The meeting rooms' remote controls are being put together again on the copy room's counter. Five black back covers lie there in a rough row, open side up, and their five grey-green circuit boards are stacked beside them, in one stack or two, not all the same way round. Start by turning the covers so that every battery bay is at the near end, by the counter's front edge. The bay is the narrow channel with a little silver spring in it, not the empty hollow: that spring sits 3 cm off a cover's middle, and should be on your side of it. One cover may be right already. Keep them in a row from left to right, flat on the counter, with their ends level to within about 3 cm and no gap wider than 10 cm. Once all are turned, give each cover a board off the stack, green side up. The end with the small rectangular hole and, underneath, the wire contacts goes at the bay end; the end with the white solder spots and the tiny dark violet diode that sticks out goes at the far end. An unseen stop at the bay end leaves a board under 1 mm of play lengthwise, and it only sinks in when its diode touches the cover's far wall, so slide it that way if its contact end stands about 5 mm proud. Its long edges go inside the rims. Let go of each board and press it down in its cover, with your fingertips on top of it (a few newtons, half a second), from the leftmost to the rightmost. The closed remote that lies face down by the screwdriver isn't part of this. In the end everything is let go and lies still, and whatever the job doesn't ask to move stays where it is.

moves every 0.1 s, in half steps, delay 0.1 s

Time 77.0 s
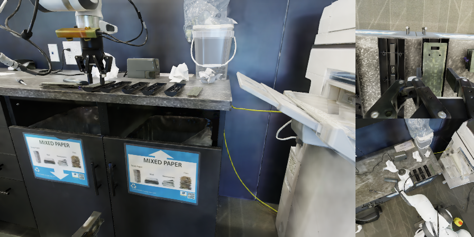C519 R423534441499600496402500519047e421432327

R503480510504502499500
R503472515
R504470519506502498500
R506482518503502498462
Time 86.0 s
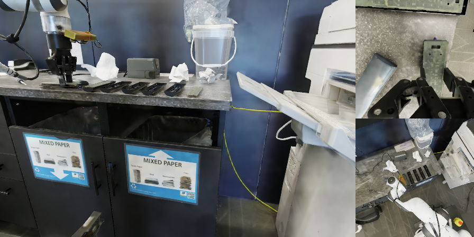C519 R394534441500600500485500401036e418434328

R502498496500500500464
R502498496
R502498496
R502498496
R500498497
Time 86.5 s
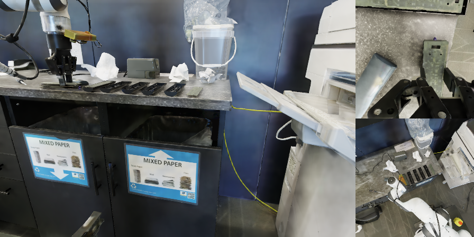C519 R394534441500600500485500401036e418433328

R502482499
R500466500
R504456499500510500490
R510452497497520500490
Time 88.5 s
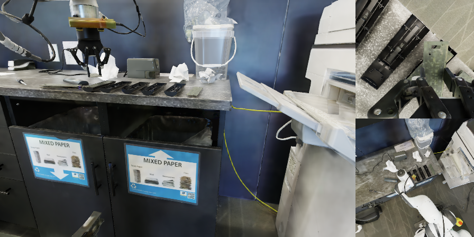C519 R424526439504600498410502456036e423426324

R540496494499552506490
R538496495497552507490
R536498496497548507490
R530502498497542507490
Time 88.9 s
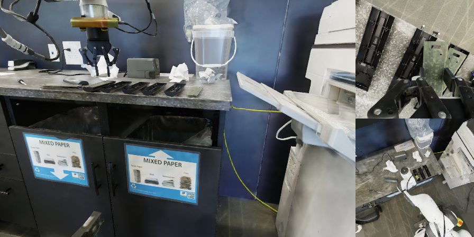C519 R432526439503600497402502482036e424426324

R523502498496536505490
R516506498496532505490
R509506499496528505490
R506508501496526505490
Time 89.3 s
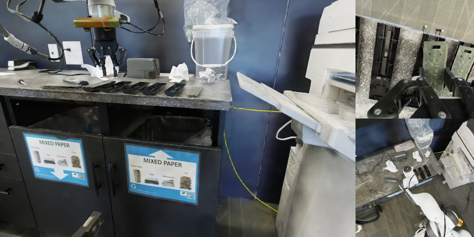C519 R438526438502600497400502501036e426426324

R506510501496524505490
R501510502496518505490
R500512503496520505490
R499514506497524507490
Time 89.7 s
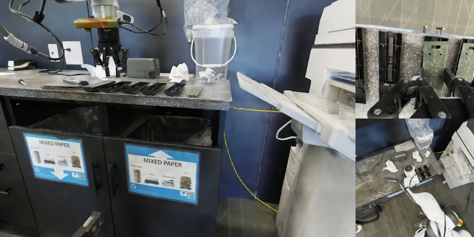C519 R440527437502600497401502513036e426426324

R496512505497518507490
R493512507498510504490
R490510507498504504490
R489508508
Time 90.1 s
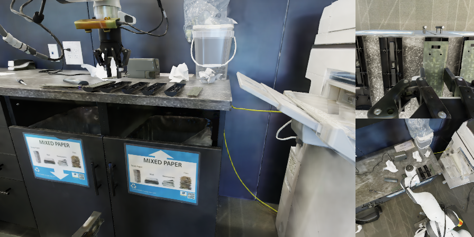C519 R441527437501600497402502522036e426426324

R487508509
R487508509
R490508510
R493504510
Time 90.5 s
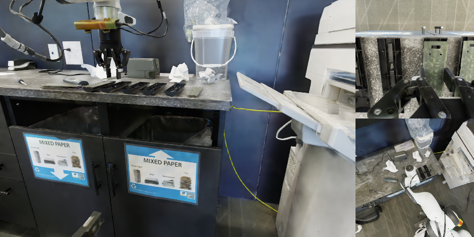C519 R441528437500600496403501523036e426426324

R494502509
R497498507
R501498504
hold
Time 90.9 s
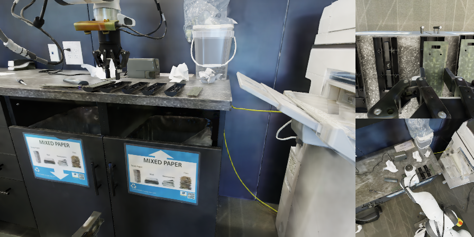C519 R440529438499600496403500523036e426427325

hold
hold
hold
hold
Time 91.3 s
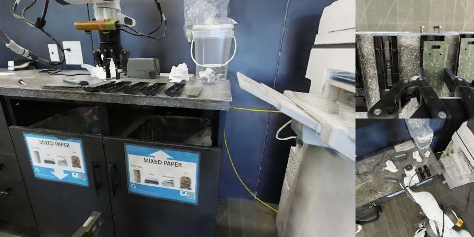C519 R440528438499600496403500523036e426428326

hold
hold
hold
hold
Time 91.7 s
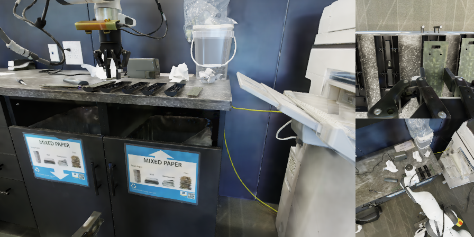C519 R440528438499600496403500522036e426428326

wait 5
R498510497
R496518495
R498524494498500501490
R499526496
R500526497
R503520500
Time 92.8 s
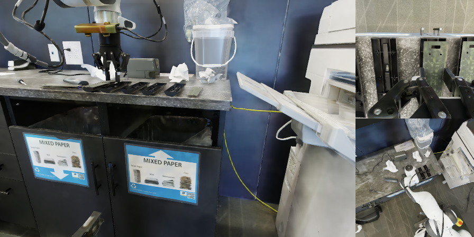C519 R440531437499600494402500522036e426429326

R502516503
R502512503
R503508508
R503506510
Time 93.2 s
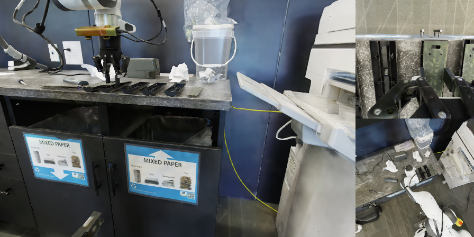C519 R440533437499600493402500522036e426430327

R504504512
R504504516
R504504516
R504504516
R503504515
R502502516
R502502513
R501502509
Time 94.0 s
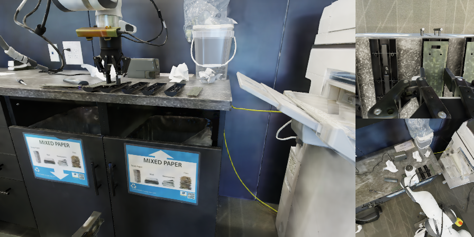C519 R440534438499600494402500522036e426430327

R501502504
hold
hold
hold
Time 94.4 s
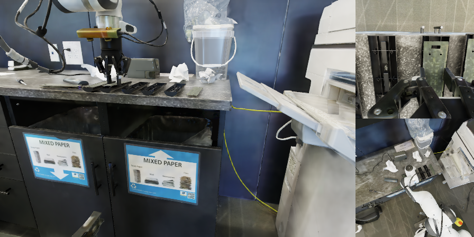C519 R440534439499600495402500522036e426431327

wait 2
R500498500500502500514
R500498500500502500510
R500498500500502500510
R499500498500500500505
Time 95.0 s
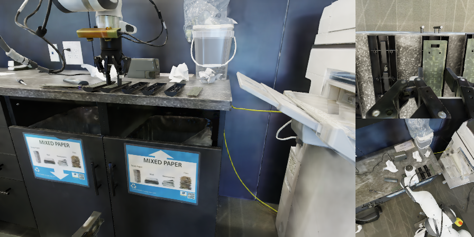C519 R440534439499600495402500522044e426431327

R500500497
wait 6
R500488500502500499500
R501478504503500498500
R503472508506500498500
R503466510506500498500
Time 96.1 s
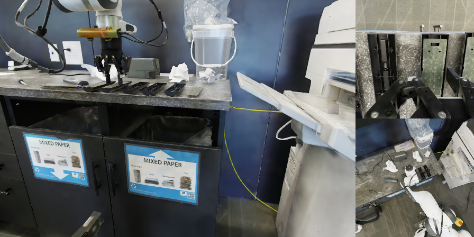C519 R440533439499600496402500522047e426430327

R502476506505500496462
R502486503503500498462
R503502500502500496466
R502514496500500497475
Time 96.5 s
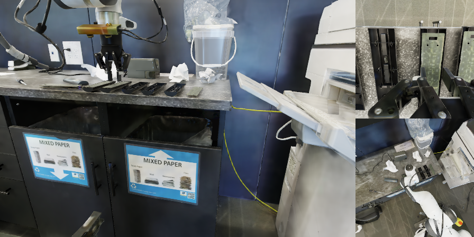C519 R440531441499600499402499522030e427430327

R504514495500500497484
R503518493500500497493
R501520494
R498520494
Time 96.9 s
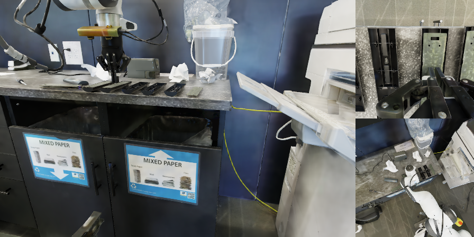C519 R441532441499600500403499523009e427430327

R497520492
R496520488
R496518488
R496516488
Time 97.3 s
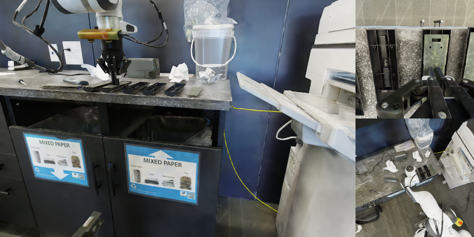C519 R441534441499600500403499523009e426430327

R496516488
R496516488
R496516488
R496516488
R496516488
R496516488
R496516488
R496516488
R496516488
R496516488
R496516488
R496516488
R496516488
R496480488
R496444488
R491442487499510498500
R484446484496520498500
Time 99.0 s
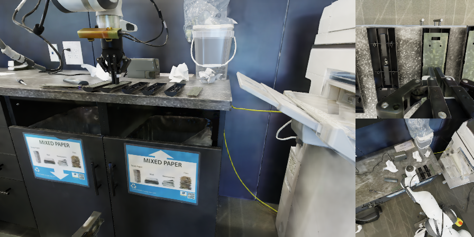C519 R441532442499600501403499523009e426429326

R466462483496536498500
R451478483495546496500
R433488486495552496540
R422490487493556497540
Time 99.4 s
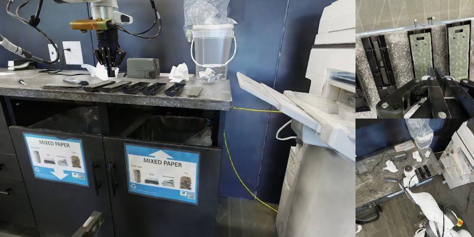C519 R437527442499600502407498536009e425427325

R417492488494558499540
R420494491496558498533
R420494496495558496524
R422496497495558496516
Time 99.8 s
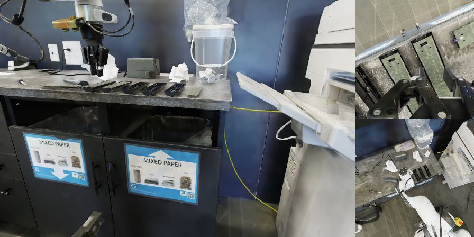C519 R423526441498600501422498563042e419427324

R421498500495558496507
R421500503496558495500
R422500504496558495500
R420500506496558495500
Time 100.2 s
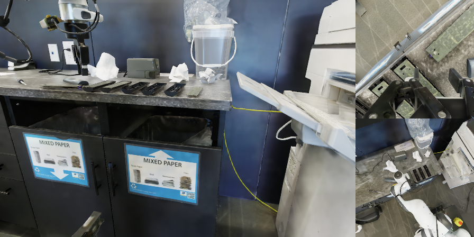C519 R410525441498600501444498583054e413428323

R420500506496558495500
R420500506496558495500
R423504506496556495500
R430508506496550495500
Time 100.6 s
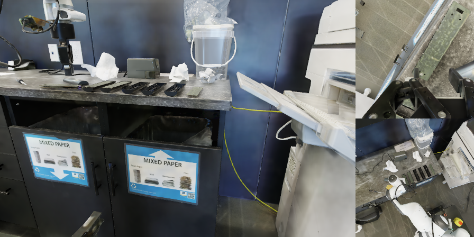C519 R399526441498600501467498594054e408431323

R443510506496542495500
R455514506496536495500
R466514505496532495500
R472512503496528495500
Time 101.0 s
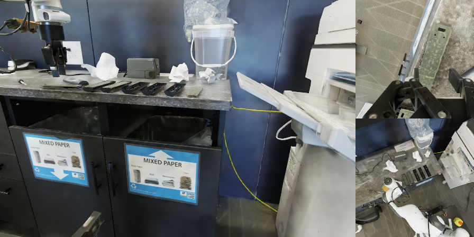C519 R388527442498600501491499600054e404435324

R477510502496524495500
R478508501496520495500
R481504501496516495500
R482506498496518495500
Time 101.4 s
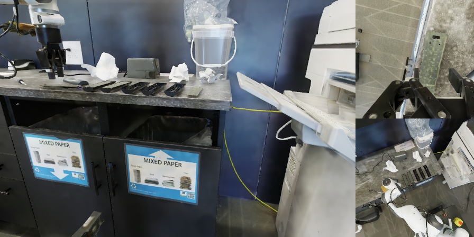C519 R385529442498600501502499600054e403438325

R482506498498522497500
R482508498498522497500
R486506498496516495500
R490502497498510494500
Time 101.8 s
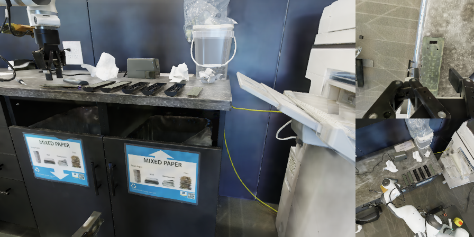C519 R383530442498600501511500599054e402440326

R493500497498506494500
R495498496498504497500
R495498496
R495498496
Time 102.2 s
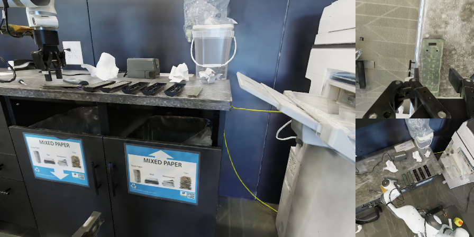C519 R383531442498600501514500599054e402440326

R495498496
R496500498
hold
hold
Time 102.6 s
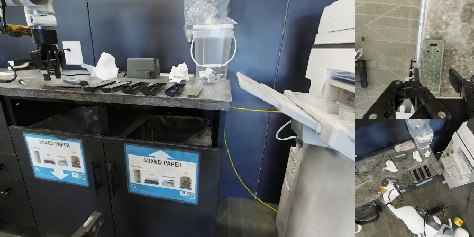C519 R382530442499600500515500599054e401441326

hold
hold
hold
hold
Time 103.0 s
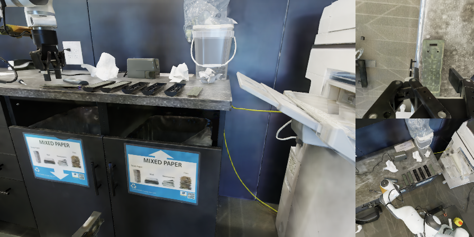C519 R382531442500600500515500599054e401442326

hold
R500510500500498500500
R502524499500496500500
R502528499
R500530500
R500524503
R497518507
